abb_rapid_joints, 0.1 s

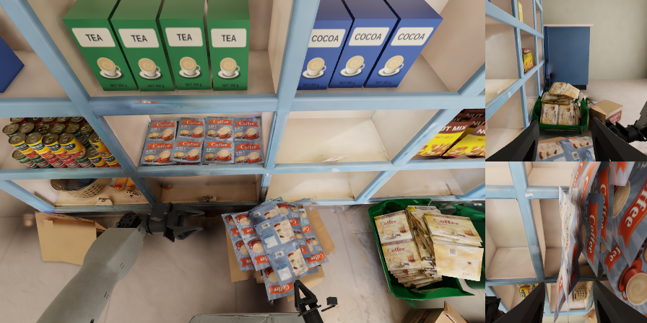R joints 26 1 -3 57 -71 -11 58, 268 -158 -136, 95 31 -6, -6 -1 -100, 41. L joints -4 33 -18 -78 44 -25 86, 407 171 151, -1 -98 18, -100 1 -1, 45. Torso joints -428. Base. Camera 159 58 833, 56 -2 -83, -1 -100 2
T_ROB_R: MoveAbsJ [26.0,1.1,-3.1,56.7,-71.1,-11.4,58.3], vmax, fine, tool0;
T_ROB_R: g_MoveTo 40.7;
T_ROB_L: MoveAbsJ [-3.9,33.4,-17.9,-78.3,44.1,-25.2,86.2], vmax, fine, tool0;
T_ROB_L: g_MoveTo 44.8;
Set_torso [-428.0];
Set_base [0.0,0.0,0.0];

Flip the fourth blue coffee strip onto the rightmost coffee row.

T_ROB_R: MoveAbsJ [24.3,-0.1,0.6,56.6,-73.2,-11.1,56.3], vmax, fine, tool0;
T_ROB_R: g_MoveTo 38.5;
T_ROB_L: g_MoveTo 46.3;
